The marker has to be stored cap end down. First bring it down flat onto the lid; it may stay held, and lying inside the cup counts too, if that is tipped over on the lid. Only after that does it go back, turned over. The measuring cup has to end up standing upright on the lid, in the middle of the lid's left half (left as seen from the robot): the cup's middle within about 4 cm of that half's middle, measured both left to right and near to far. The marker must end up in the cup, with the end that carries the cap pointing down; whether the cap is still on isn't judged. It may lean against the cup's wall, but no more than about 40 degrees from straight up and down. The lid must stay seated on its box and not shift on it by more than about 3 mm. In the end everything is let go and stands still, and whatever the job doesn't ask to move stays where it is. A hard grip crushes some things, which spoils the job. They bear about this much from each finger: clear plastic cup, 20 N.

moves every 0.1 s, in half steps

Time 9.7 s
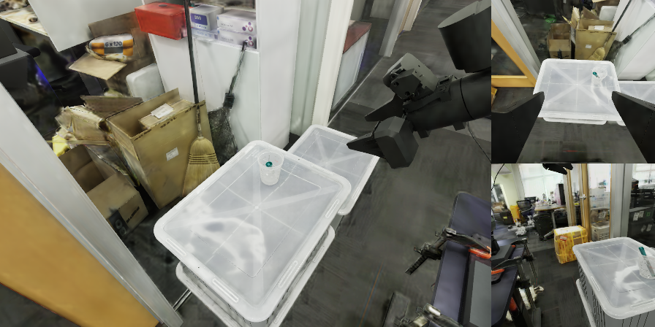C545 R545574341440566545559499581086

R496512507
R494524516503502503500
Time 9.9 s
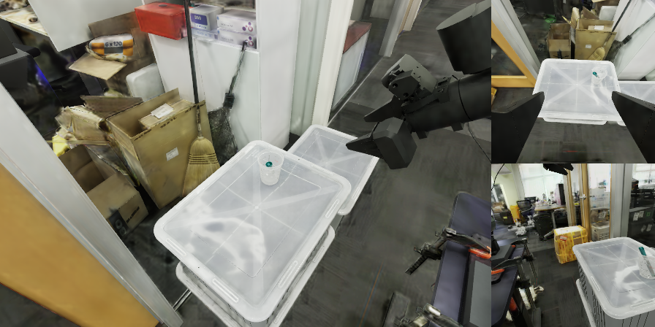C545 R545575342440566545559499581086

R490546528505504504500
R487556534505504507500
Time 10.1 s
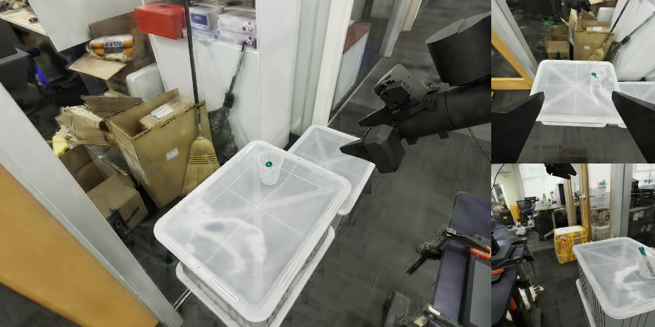C545 R544580345439564547561499580086

R481574544506504508500
R479586553506506508500
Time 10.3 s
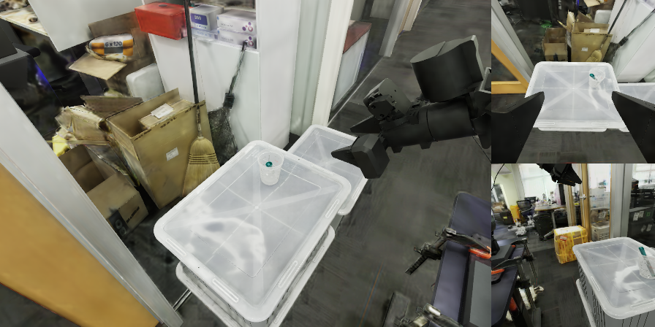C545 R542588350439561550562498578086

R476602563508506509500
R475610568511508512500
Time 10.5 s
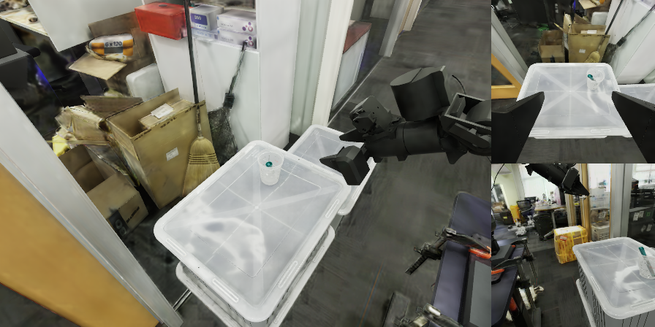C545 R541596354438559552564499577086

R473622576513508513500
R470628579511510515500
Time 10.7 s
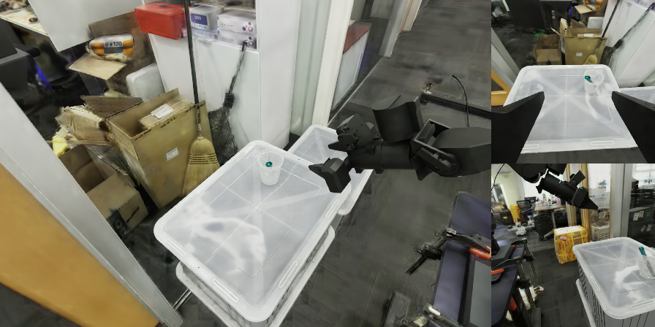C545 R537612364437553557567498575086

R469632581511510515500
R468632582511510515500
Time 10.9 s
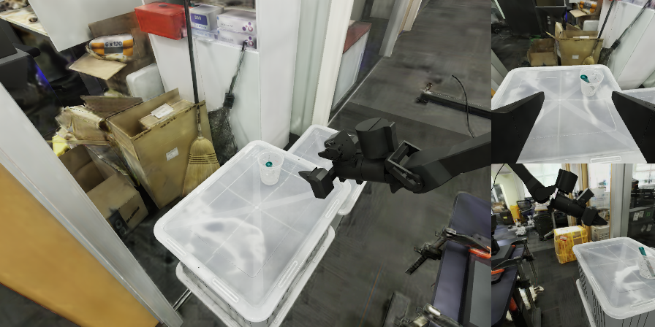C545 R534625372437547562569498572086

R471628582513508513500
R472624578513508513500
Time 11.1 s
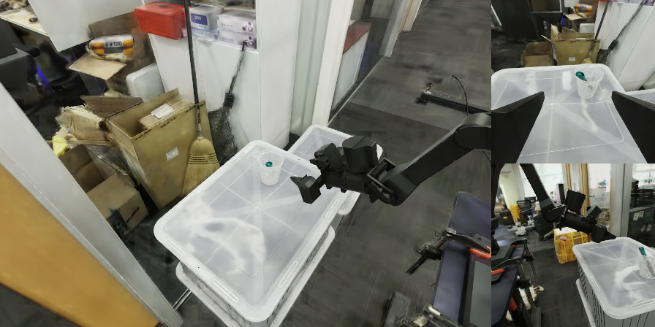C545 R532636378437543564571499570086

R472608571511508512500
R476602566509508510500
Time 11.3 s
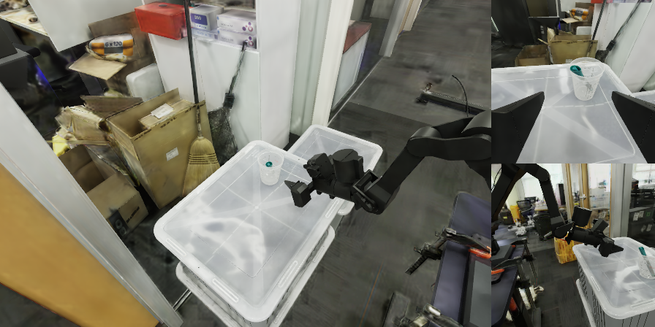C545 R529650386437537568573499568086

R480584556508506509500
R483574548506506508500
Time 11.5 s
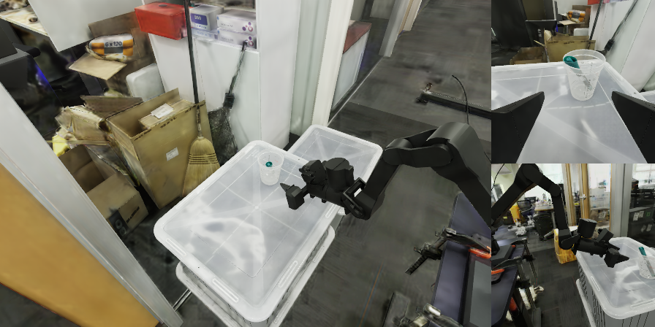C545 R527659392438534571575499566086

R488556537505504507500
R487544528505504507500
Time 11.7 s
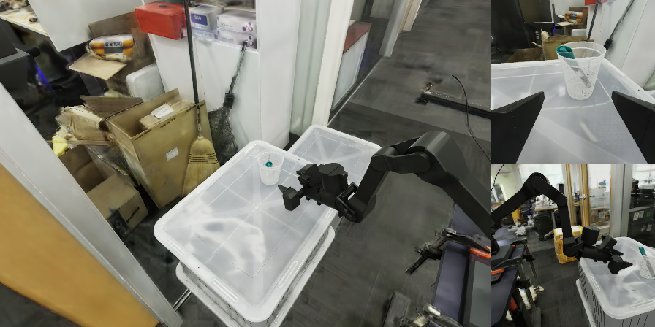C545 R526664394438532572576500565086

R492524516
R498512509
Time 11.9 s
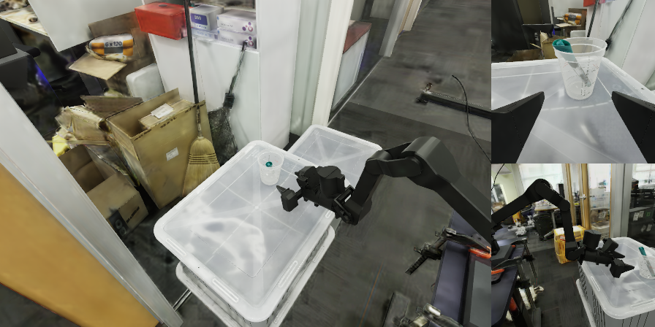C545 R526667396438530573576500564086

hold
hold
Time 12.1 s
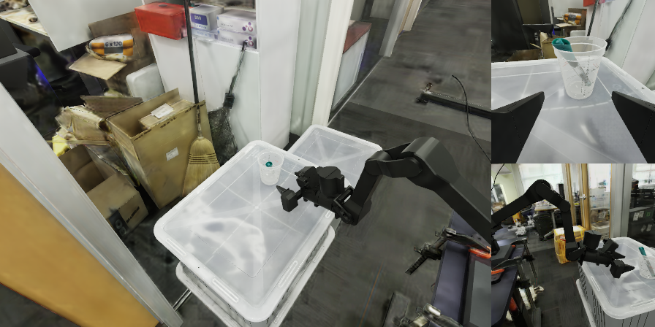C545 R526667396439530573576500564086

hold
hold
R494502508
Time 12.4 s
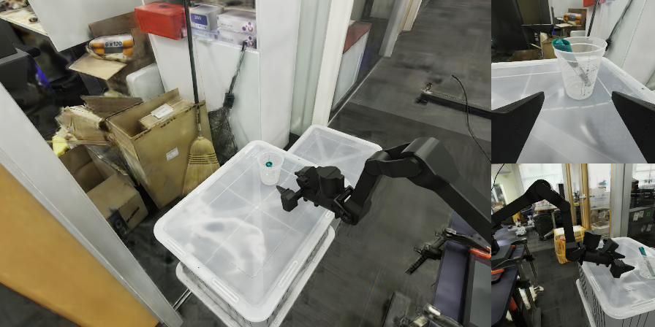C545 R525667397438530573576500564086

R489508517502500501500
R480518530503500503500
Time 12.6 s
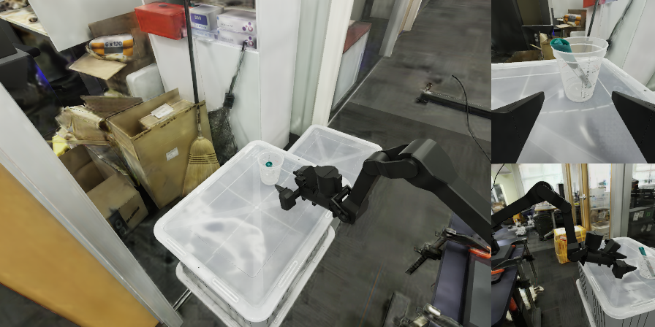C545 R524668399438529573577500564086

R474524538505500504500
R469524547505502504500
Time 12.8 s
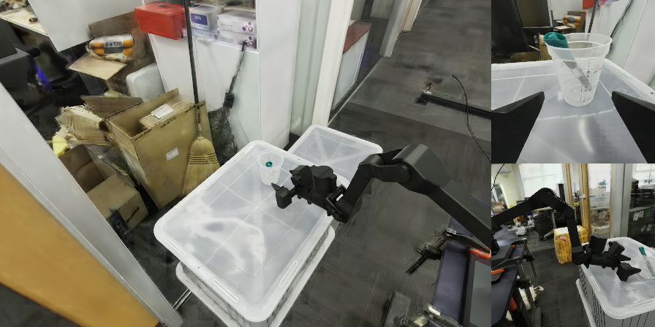C545 R521671403438527574577500564086

R463520550
R463512547503500503500
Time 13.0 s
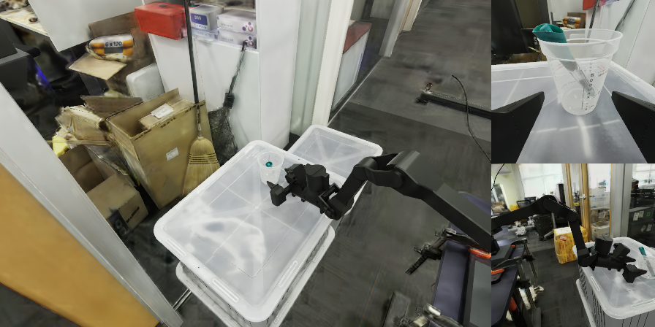C545 R517673408438526574577500564086

R467508543
R476504532
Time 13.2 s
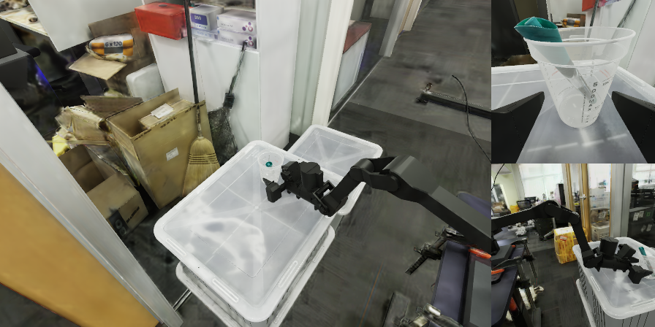C545 R514674412438525575577500564086

R482502522
R490502509500500500495
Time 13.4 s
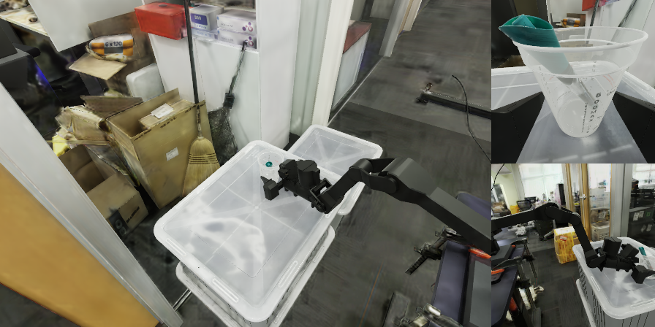C545 R513674414438525575577500564085

R497504503500500500495
R500500500500500500495
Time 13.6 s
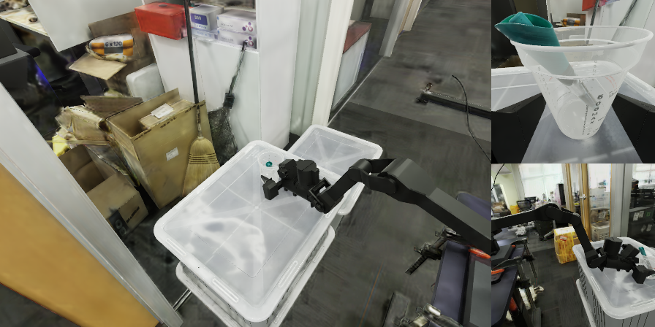C545 R513674414438525575577500564079

R500500500500500500495
R498502499500500500495
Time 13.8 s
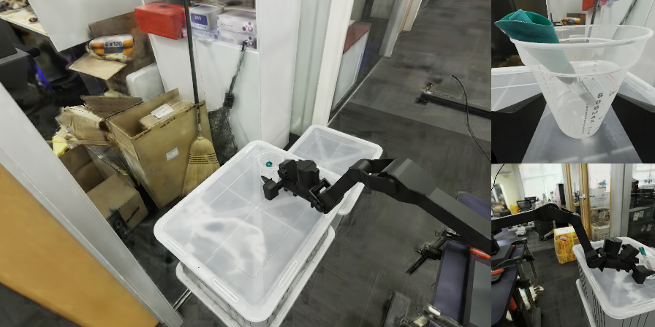C545 R513674414438525575577500564077

R500498500500500500495
hold
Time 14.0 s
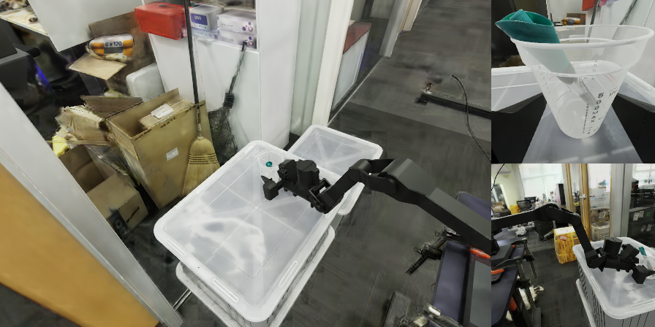C545 R513674414438525575577500564077

hold
R500500500500500500508
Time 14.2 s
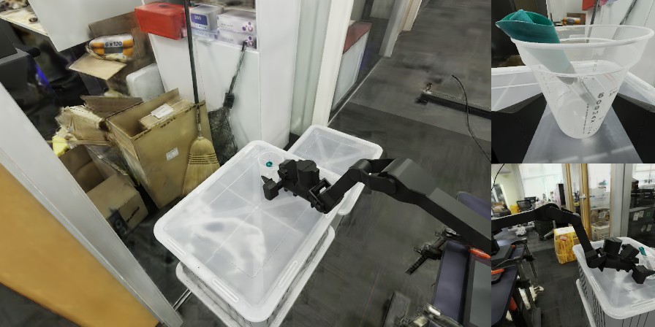C545 R513674414438525575577500564077

hold
hold
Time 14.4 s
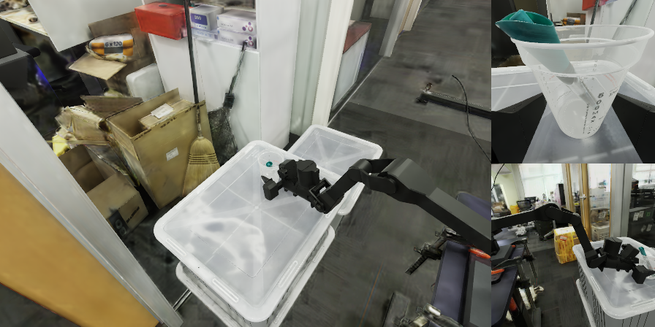C545 R513674414438525575577500564077

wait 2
R500494500
R500490500
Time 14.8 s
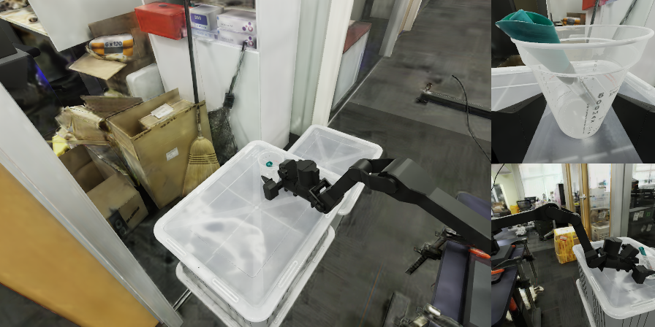C545 R513674414438525574577500564077

R502478494491502505500
R506472484484504510500
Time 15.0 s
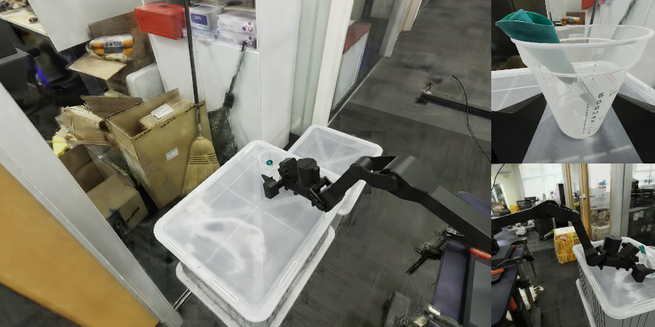C545 R513673414438526574577502563077

R509466471471508520500
R509464461461510525500
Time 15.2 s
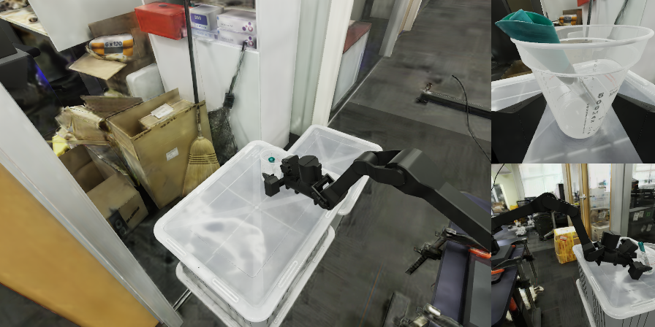C545 R514668410439530573579516559077

R514472449448514532500
R517480442440516538500
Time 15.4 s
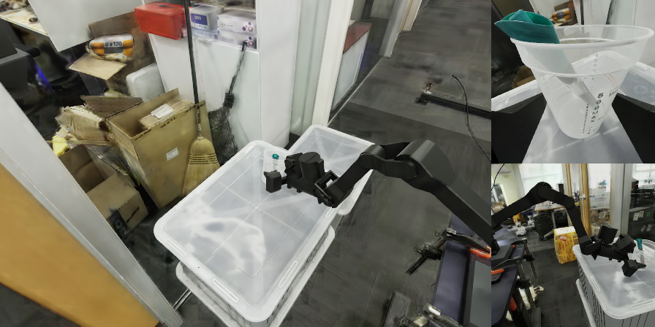C545 R515665405439536571579536550077

R521486431429518545500
R521492421422520550500
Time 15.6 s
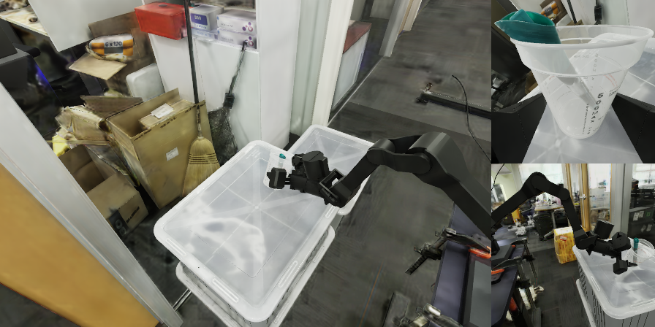C545 R518663398438544566575558532077

R522492417417522553500
R522492417416522555500
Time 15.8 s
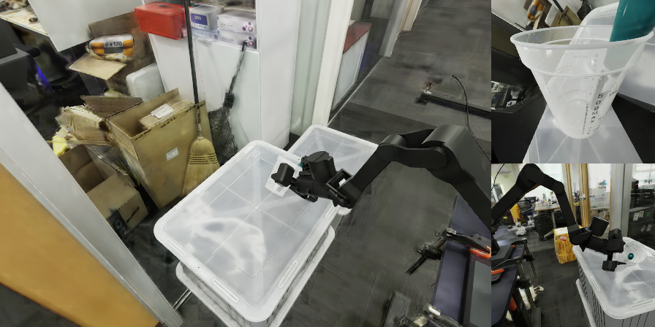C545 R519663392437548560567573513077

R521490416417520553500
R521490419418520552500
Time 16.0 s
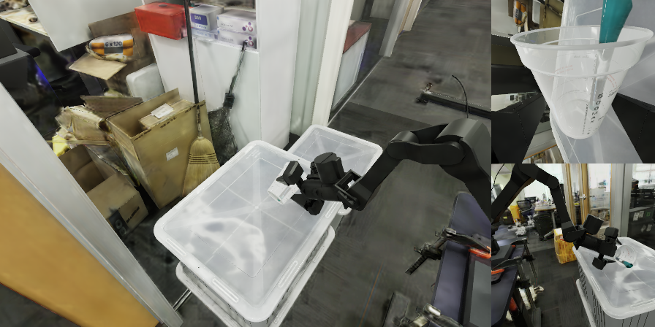C545 R522661381430552549548585477077

R519492427426520548500
R517492433433518543500
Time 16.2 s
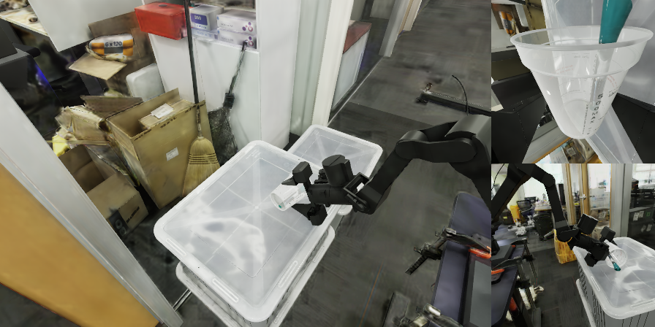C545 R524660374426552542531582453077

R515492445444514536500
R511492452452512530500
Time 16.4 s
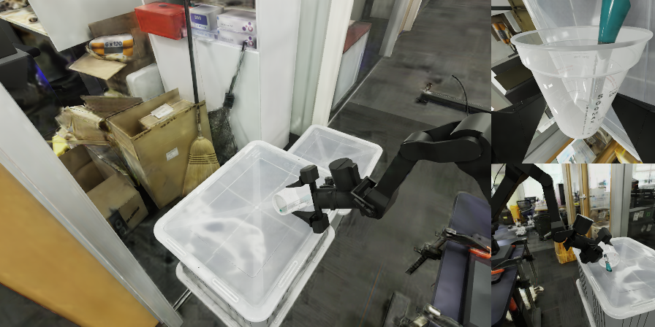C545 R525660370422551538521577439077

R509496464466508522500
R506496474476506516500
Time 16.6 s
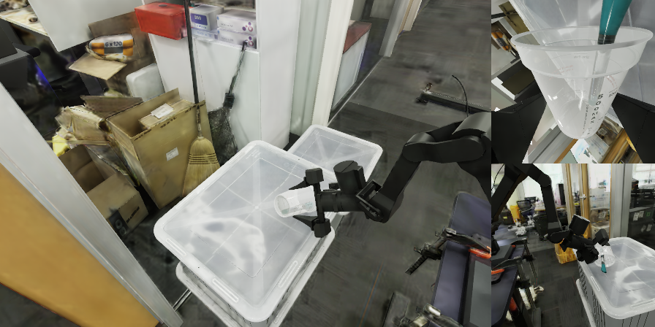C545 R526659366419548534511569428077

R503498487488502508500
R501500496
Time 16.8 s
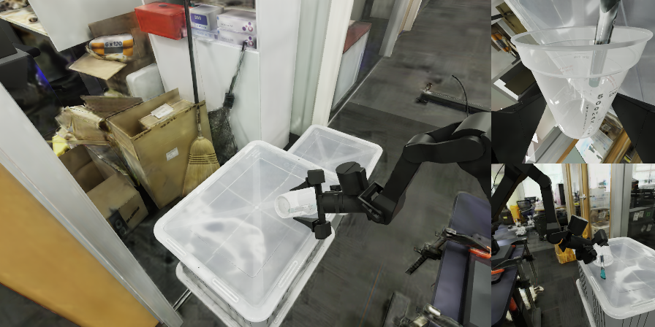C545 R526658365418547533508567426077

hold
hold
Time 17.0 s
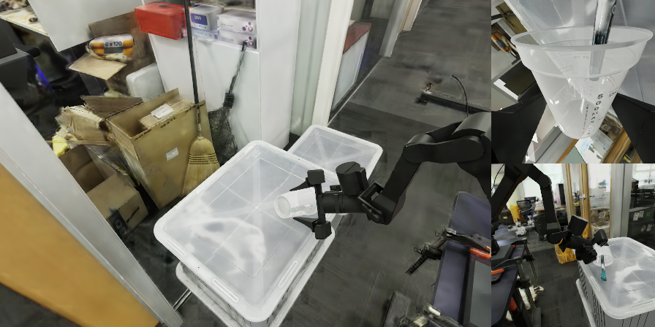C545 R526658365418547533508567426077

hold
hold
R494502495
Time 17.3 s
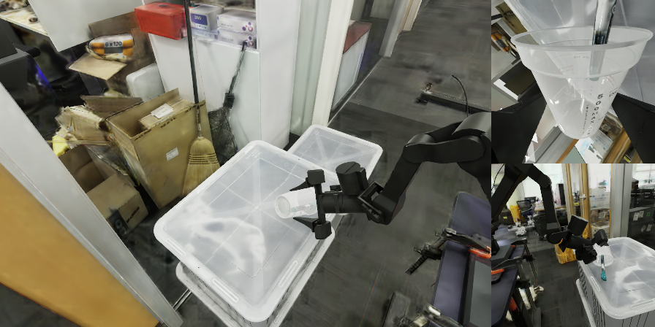C545 R526658365418547533508567426077

R488504490
R476506485503502500500
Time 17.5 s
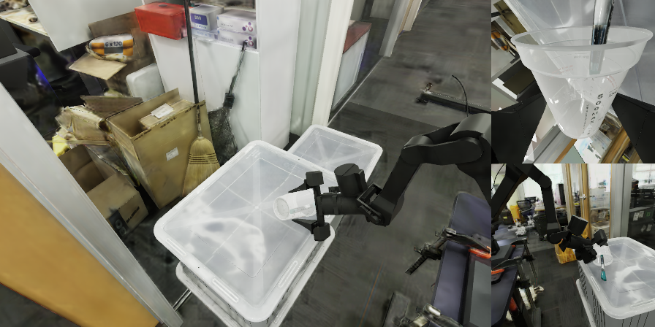C545 R524659363418547533509567426077

R470508480
R462508474504502498500
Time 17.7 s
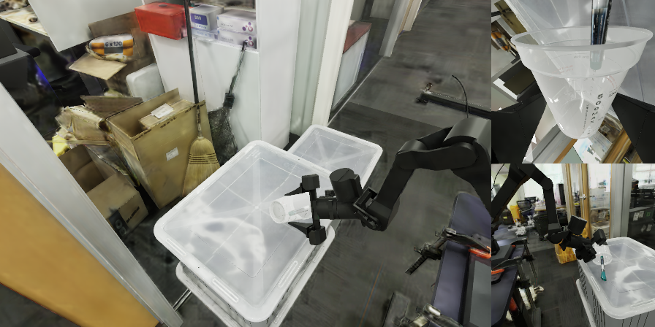C545 R522660362419547534509568427077

R456504471
R447500469504498498500
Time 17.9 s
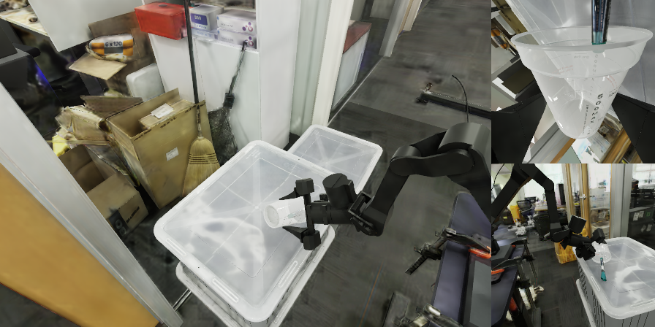C545 R516660358419547535509569428077

R443498471507498498500
R441500474522492492500
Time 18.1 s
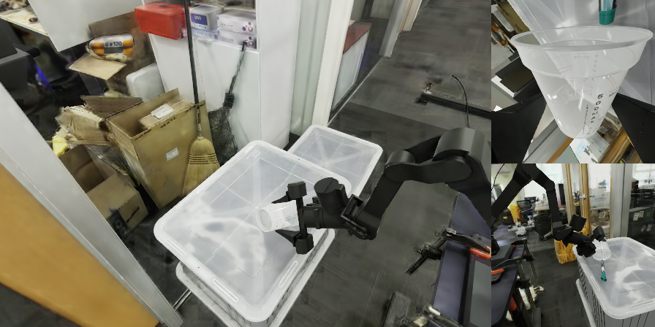C545 R510660355419547535512571431077

R435500478534488487500
R436500486551482480500
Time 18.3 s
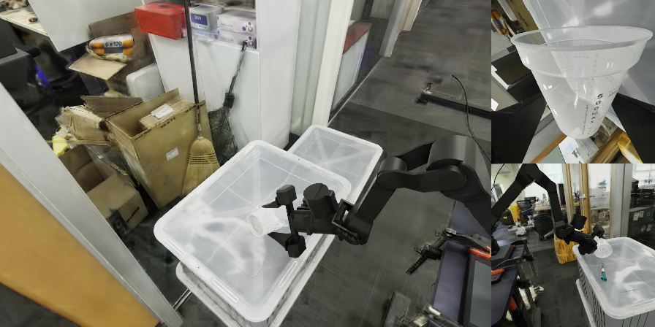C545 R504661353420547537519579442077

R438498493562478476500
R443500500578472471500
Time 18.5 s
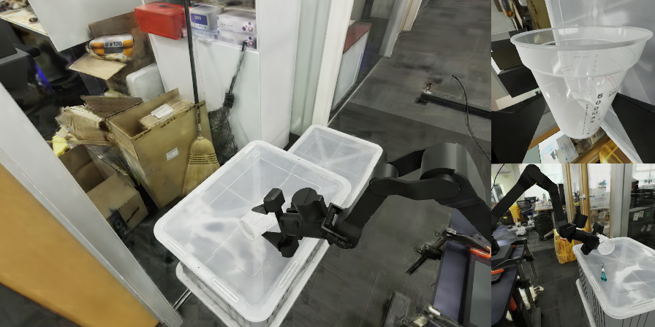C545 R499661352420546539528586457077

R443500502587470468500
R442504504595466464500
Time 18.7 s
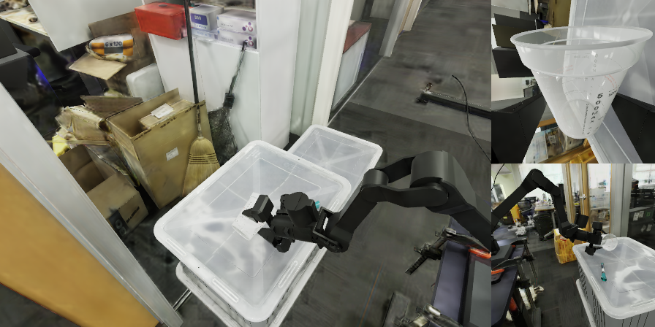C545 R493661353420541543544590496077

R444506505600464464500
R448512503600464464500
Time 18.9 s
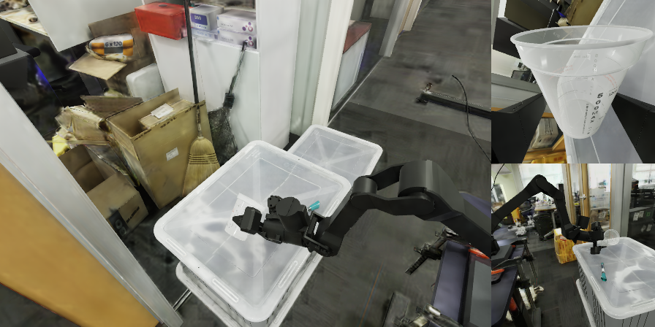C545 R487663353418536545553578533077

R452516504600466464500
R459518502591468466500
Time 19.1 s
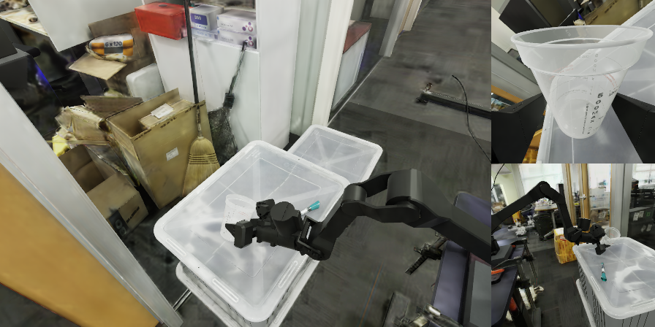C545 R482664353417531545555555563077

R465522502584470468500
R475524502569476474500
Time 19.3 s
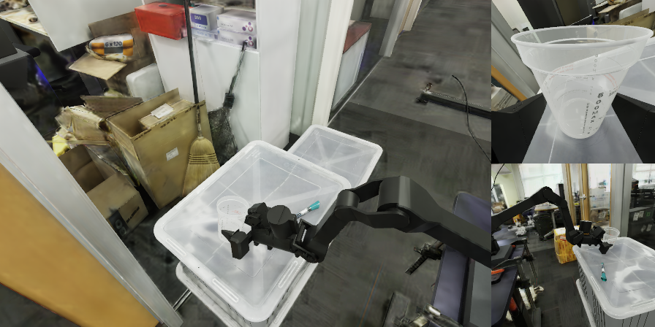C545 R479667353415528544552530580077

R480524499559478479500
R490524499541484485500
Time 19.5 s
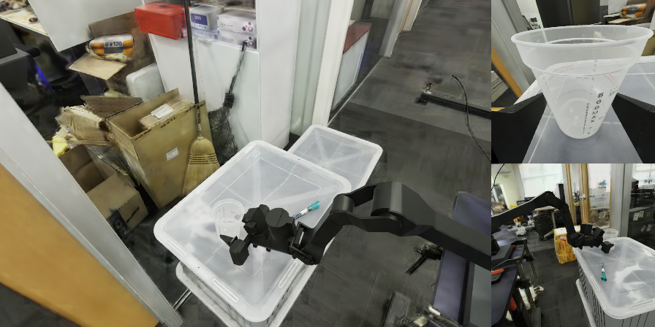C545 R478670353413526543547511588077

R496520499530488489500
R500518500515496494500
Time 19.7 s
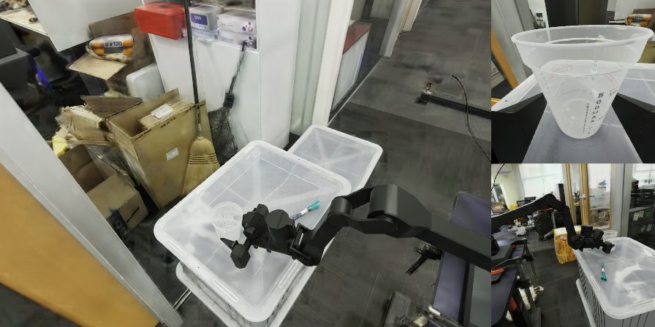C545 R478672353413526542544502590077

R500516500507498498500
R500510500
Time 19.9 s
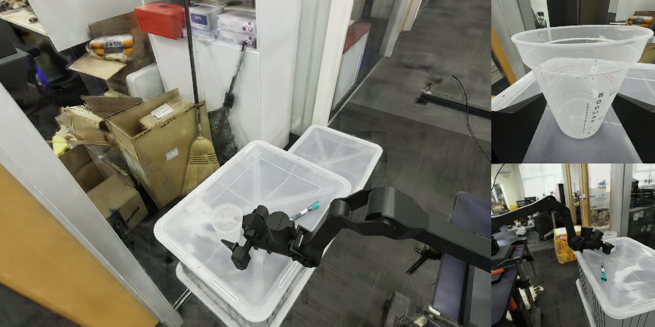C545 R478673353413525542543500590077

R498508499
hold
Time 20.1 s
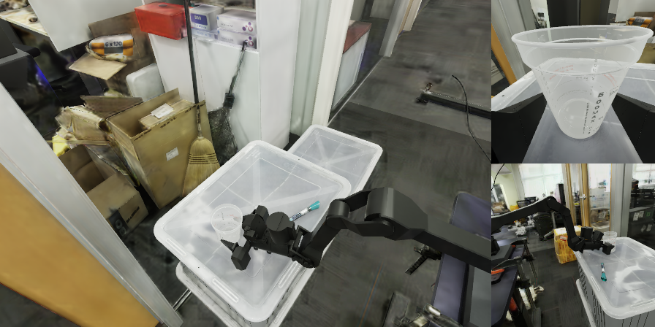C545 R477673353413525542543500590077

hold
hold
